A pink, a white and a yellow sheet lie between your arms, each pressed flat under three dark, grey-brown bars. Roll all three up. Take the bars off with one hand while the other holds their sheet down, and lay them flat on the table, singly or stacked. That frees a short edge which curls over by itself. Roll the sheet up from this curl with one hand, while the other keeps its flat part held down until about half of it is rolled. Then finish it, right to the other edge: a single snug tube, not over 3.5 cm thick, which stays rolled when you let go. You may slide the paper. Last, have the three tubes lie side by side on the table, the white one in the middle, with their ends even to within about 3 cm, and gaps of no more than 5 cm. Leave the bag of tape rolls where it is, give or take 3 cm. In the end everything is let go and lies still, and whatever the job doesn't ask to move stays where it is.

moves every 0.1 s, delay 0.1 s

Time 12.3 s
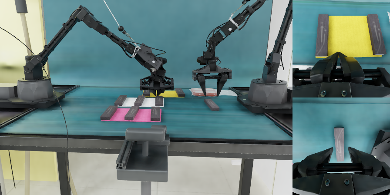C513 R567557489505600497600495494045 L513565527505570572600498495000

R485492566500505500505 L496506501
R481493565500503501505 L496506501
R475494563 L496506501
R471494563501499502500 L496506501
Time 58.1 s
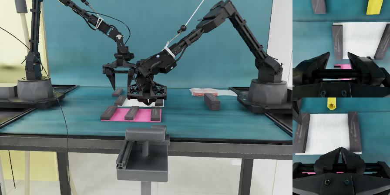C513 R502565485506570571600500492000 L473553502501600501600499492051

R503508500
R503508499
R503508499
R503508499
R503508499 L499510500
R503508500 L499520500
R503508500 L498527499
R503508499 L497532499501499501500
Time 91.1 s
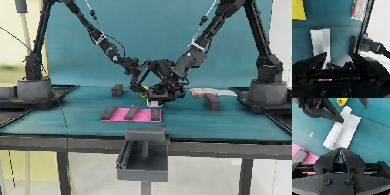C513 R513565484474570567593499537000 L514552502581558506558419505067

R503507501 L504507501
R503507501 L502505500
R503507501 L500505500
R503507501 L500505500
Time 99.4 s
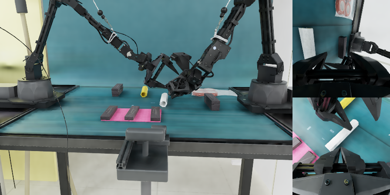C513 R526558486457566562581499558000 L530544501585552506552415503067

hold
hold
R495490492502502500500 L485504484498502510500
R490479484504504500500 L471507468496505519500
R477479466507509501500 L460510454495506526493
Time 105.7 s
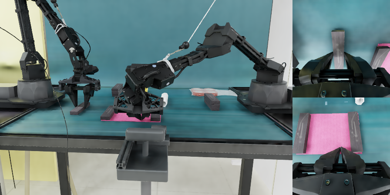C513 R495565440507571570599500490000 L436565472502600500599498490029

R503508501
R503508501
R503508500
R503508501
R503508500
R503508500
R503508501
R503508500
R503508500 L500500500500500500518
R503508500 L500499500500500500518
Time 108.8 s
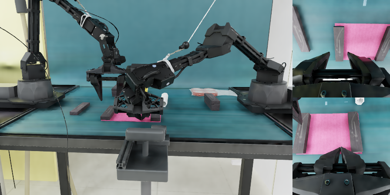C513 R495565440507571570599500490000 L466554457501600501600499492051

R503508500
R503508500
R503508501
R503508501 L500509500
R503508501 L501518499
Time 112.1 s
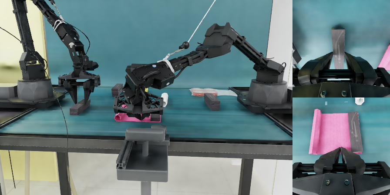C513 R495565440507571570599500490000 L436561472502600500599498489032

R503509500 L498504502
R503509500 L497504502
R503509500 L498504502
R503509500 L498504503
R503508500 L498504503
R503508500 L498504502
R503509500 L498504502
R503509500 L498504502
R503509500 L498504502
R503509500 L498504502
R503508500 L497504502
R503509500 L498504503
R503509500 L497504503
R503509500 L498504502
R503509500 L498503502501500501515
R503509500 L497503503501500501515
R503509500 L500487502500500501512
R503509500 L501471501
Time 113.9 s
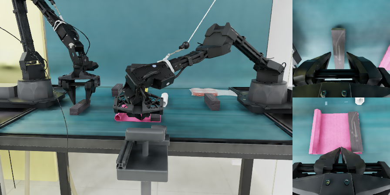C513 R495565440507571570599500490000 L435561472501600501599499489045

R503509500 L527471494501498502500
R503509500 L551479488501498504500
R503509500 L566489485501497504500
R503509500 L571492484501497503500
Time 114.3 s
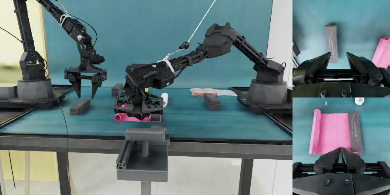C513 R495565440507571570599500490000 L445554470497600503599504490045

R503509500 L573494483500498501505
R503508500 L574494483500498500505
R503509500 L574494484499498498500
R503509500 L575493484499498497500
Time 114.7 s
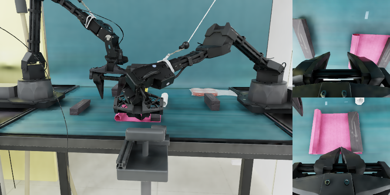C513 R495565440507571570599500490000 L468554464493600504599508493050

R503509500 L575493484499498495500
R503509500 L575492484499499494500
R503509500 L575490484498499493500
R503509500 L575489484498499492500
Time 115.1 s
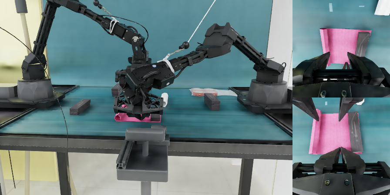C513 R495565440507571570599500490000 L492556458495600503600505494050

R503509500 L551488490498499493500
R503509500 L526487495498499495500
R503509500 L512486499499500496500
R503509500 L508485499499500497500
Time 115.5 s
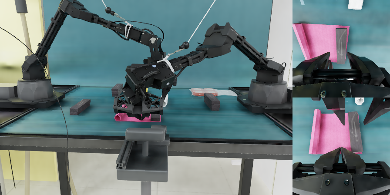C513 R495565440507571570599500490000 L506557454498600502600502495050

R503509500 L507485499499500497500
R503509500 L507485500499500496500
R503509500 L506487500499500497500
R503509500 L505489500
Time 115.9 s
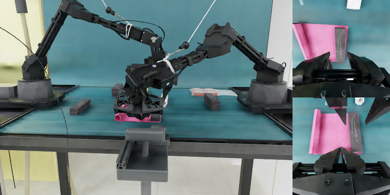C513 R495565440507571570599500490000 L507556454499600502600501495050

R503509500 L504490499
R503509500 L502492499
R503509500 L500494499
R503509500 L500496500
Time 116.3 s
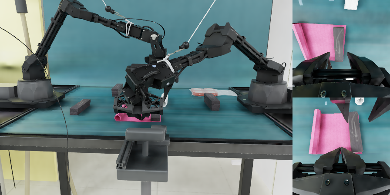C513 R495565440507571570599500490000 L508553454501600501600499495050

R503509500 L500499500
R503509500
R503509500
R503509500
R503509500 L499511499
R503509500 L499521498
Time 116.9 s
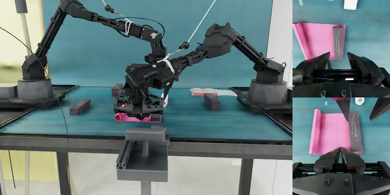C513 R495565440507571570599500490000 L508553454501600501600499495050

R503509500 L497530497
R503509500 L494538497
R503509500 L493538498501501503500
R503509500 L493533498501501503500
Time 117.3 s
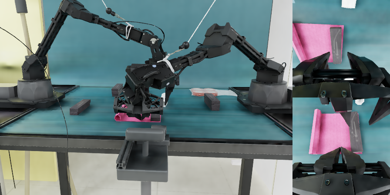C513 R495565440507571570599500490000 L509558454504600500600496495050

R503509500 L493524499501501503500
R503509500 L493519499501501503500
R503509500 L492515499501500503500
R503509500 L492515499501500504500
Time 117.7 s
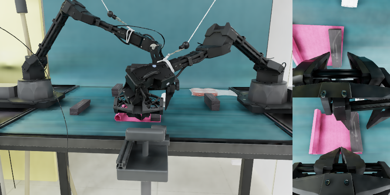C513 R495565440507571570599500490000 L510562453504600500600496495050

R503509500 L492515499501500504492
R503509500 L493514499501500503492
R503509500 L494509499501500502468
R503509500 L496505498501501502472
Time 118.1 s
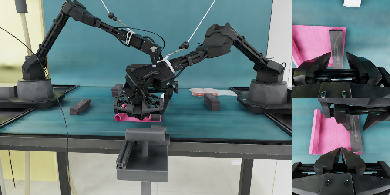C513 R495565440507571570599500490000 L508564453502600500600498495032

R503509500 L499488508501500501484
R503509500 L500474516501500501484
R503509500 L491466521500500500484
R503509500 L485460524
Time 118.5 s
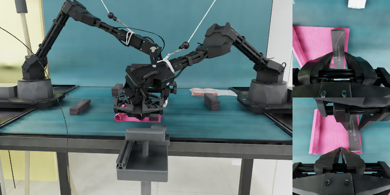C513 R495565440507571570599500490000 L505562456498600502600502494032

R503509500 L463470521499500497490
R503509500 L444481516
R503509500 L433488514500501498490
R503509500 L430491512500502498490
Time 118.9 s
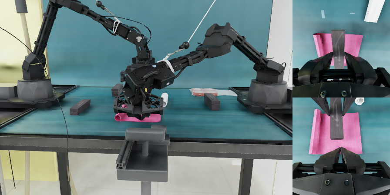C513 R495565440507571570599500490000 L488555463499600501600501494032

R503509500 L429493510500502498490
R503509500 L428495510
R503509500 L428497511500502499490
R503509500 L427498511
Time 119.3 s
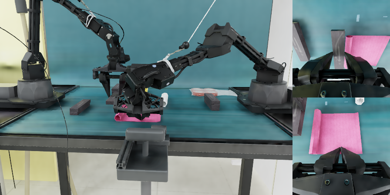C513 R495565440507571570599500490000 L463553467501600501600499491032

R503509500 L427499512
R503509500 L427500511500501500490
R503509500 L446511509
R503509500 L465522506
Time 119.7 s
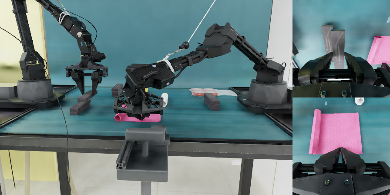C513 R495565440507571570599500490000 L442552471502600501599498490032

R503509500 L483523504
R503509500 L492519502
R503509500 L496512501
R503509500 L497508501
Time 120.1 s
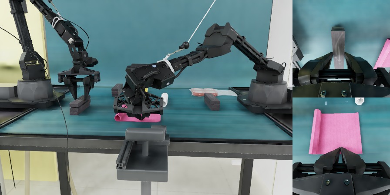C513 R495565440507571571599500490000 L437558472503600500599497489032

R503509500 L496506501
R503509500 L497505502
R503509500 L496505502
R503509500 L496505502
R503509500 L497504501
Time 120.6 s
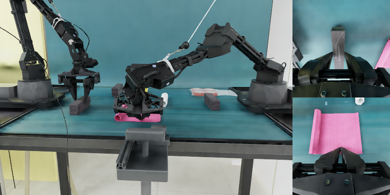C513 R495565440507571571599500490000 L436558472503600500599497489032

R503509500 L498503501
R503509500 L499502501
R503509500 L499502501
R503509500 L499502501
R503509500 L499502501
R503509500 L499502501
R503509500 L499502500
R503509500 L499502501
R503509500 L499502500
R503509500 L499502501
R503509500 L499502501
R503509500 L499502501500500501515
R503509500 L499501501500500501515
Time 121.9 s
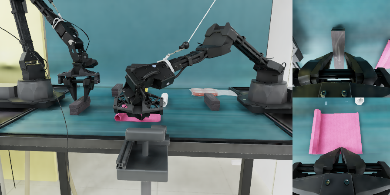C513 R495565440507571571599500490000 L436559472502600501599498489033

R503509500 L499486500500500501512
R503509500 L501470500
R503509500 L514469496494498490500
R503509500 L526477492487496480500
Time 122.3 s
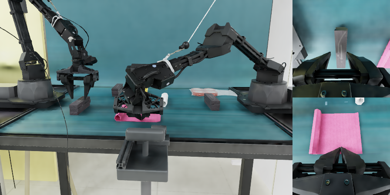C513 R495565440507571571599500490000 L435553472502600500599498490046

R503509500 L536485490484495474509
R503509500 L537490492485495473509
R503509500 L541491491487496471510
R503509500 L544491490489496470506
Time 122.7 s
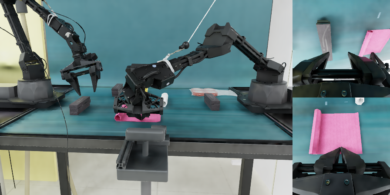C513 R495565440507571571599500490000 L447550468533593482594466498056

R507498500500496498500 L548490489494496468510
R510487499501492497500 L551491489497496468507
R518486499501483497500 L546492485500500472506
R514488498501486499500 L535494490504500479500
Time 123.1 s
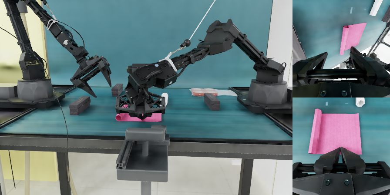C513 R497565441505570572600498496000 L462547465561576479579439505065

R516486493500480501500 L537495492508497479500
R520486493499475501500 L544495491511493476500
R524484494497470502500 L552492489514492473500
R516486494497479503500 L537491492510495481500
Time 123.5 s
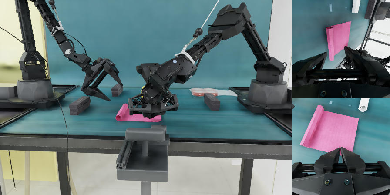C513 R504564440488570571598496520000 L474548461579561487561421498067

R507488496498490502500 L520490496504498489500
R502492499500497501500 L510491499501499495500
R501492500 L508491499500499496500
R500492500 L507491499500500497500
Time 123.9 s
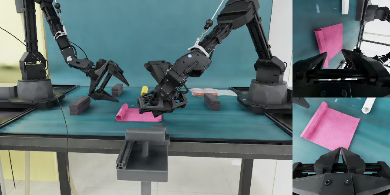C513 R507563439479571567595497532000 L479548460585553493553415496067

R500492500 L507491498500500497500
R500493499 L505493499
R501496499 L503494499
R501498499 L502496500
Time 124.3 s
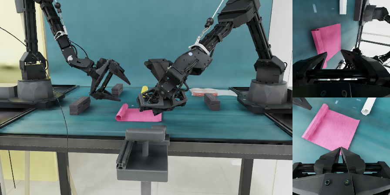C513 R507561439478571567595498533000 L481547460586551493551414496067

L502496500
L501497500
hold
hold
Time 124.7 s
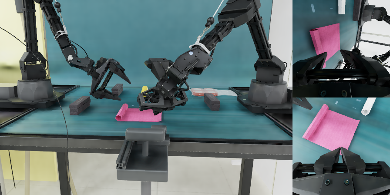C513 R507561439478571567594498533000 L481546459586550493550414496067

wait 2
R503505501499499500500 L502500501
R505508501500498500500 L504500502
R505512500 L505506502
R502513500 L504513501
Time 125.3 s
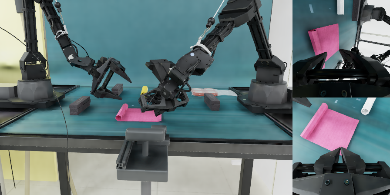C513 R508562439477571567594498534000 L482545460586550493550413496067

R501516500 L503519501
R501520501 L502521500
R502518501 L502521500
R502515501 L502521500
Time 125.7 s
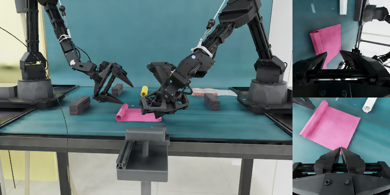C513 R508564439476571566594500535000 L483550460586550493550413496067

R502512501 L502514501
R502511501 L500509501
R502511501 L499505501
R502511501 L499505502
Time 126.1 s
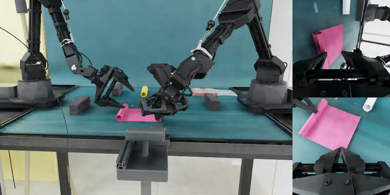C513 R508565439476571566594499535000 L484553459587550493549413495067

R502509501 L498505501
R502509502 L498505501
R502509502 L498505501
R502508501 L498504501
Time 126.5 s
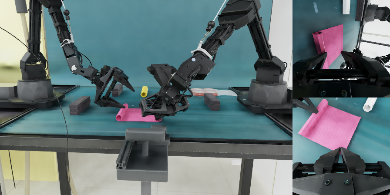C513 R508565439475570567594499535000 L484553459587549493549413496067

R502508501 L498504501
R502508501 L498504501
R502508501 L498504501
R502508501 L498504501
R502508501 L498503501
R502509502 L498504501
R502508501 L498503501
R502508501 L504504501
R502508501 L510504500
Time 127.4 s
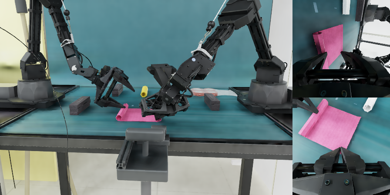C513 R508565439475570567593499535000 L485553459587549493549413496067

R502508501 L513504500
R502508501 L514505500
R502508501 L513506500
R502508501 L514504500
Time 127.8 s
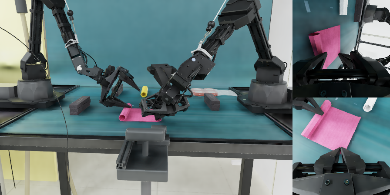C513 R508565439475570567593499535000 L490553459587548493548412497066

R502508501 L514505500
R502508501 L514504499
R502508501 L514504500
R502508501 L514505499
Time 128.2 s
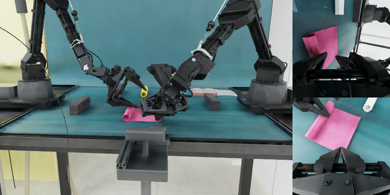C513 R508565439475570567593499536000 L496553459587548493548412497066

R502508502 L513505500
R502508502 L514505500
R502508502 L514504500
R502508502 L514505500
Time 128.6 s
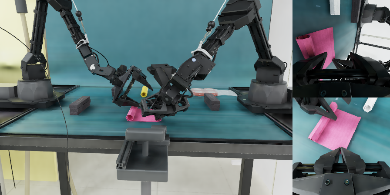C513 R508565439475570567593499536000 L502552458587548493548412497066

R502508502 L513505500
R502508502 L514504501
R502508502 L510493500
R502508502 L505484501
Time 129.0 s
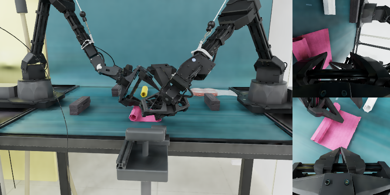C513 R508565439475570567593499536000 L508552457587549493549413496066

R502508502 L503473502
R502508502 L505463501
R502508502 L493467500499500496500
R502508502 L478479499499500496500
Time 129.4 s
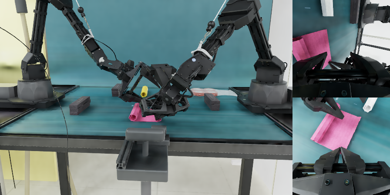C513 R508565439475570567593499536000 L507547458585553494552415495067

R502508502 L465490500
R502508502 L460495499
R502508502 L474500497
R502508502 L490505497
